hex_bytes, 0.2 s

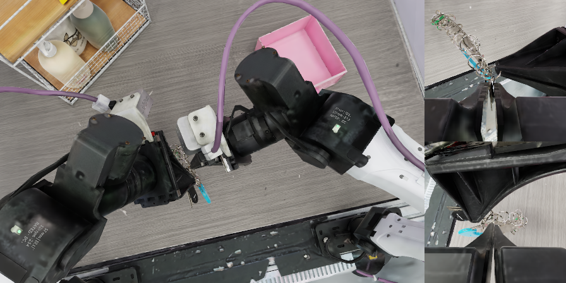R -29 513 59, -84 43 -35, -37 3 93, 2. L -49 513 35, 47 81 36, 83 -54 13, 7. Camera 764, 0 98 18, 100 0 0

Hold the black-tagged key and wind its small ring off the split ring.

8177EE7DB7E58127EDFFF81D7F58028127FF7E3FFF
